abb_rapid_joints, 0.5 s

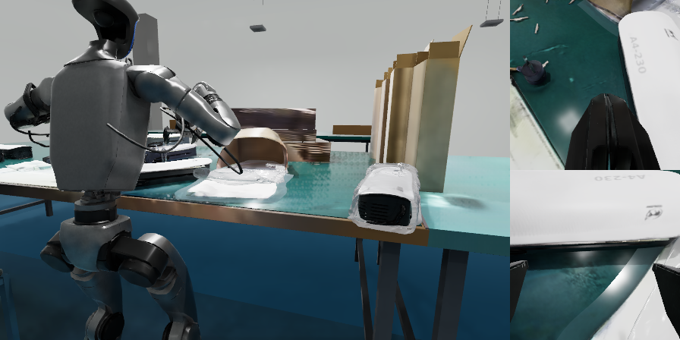R joints -36 -47 4 -45 102 77 -34, 230 -51 148, 48 58 -66, 77 -63 0, 82. L joints -5 77 7 -19 -66 30 -21, 303 175 147, 67 -59 -45, -65 -76 4, 0. Camera -564 -562 222, 94 30 -18, 31 -95 1
T_ROB_R: MoveAbsJ [-36.0,-47.4,4.0,-45.5,102.4,77.5,-34.2], vmax, fine, tool0;
T_ROB_R: g_MoveTo 81.8;
T_ROB_L: MoveAbsJ [-5.3,77.1,7.2,-19.2,-65.8,29.8,-21.3], vmax, fine, tool0;
T_ROB_L: g_MoveTo 0.0;

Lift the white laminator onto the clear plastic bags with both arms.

T_ROB_R: MoveAbsJ [-42.6,-47.6,18.0,-45.5,104.2,69.8,-39.5], vmax, fine, tool0;
T_ROB_L: MoveAbsJ [-13.0,73.4,-1.6,-16.0,-60.1,26.9,-23.5], vmax, fine, tool0;
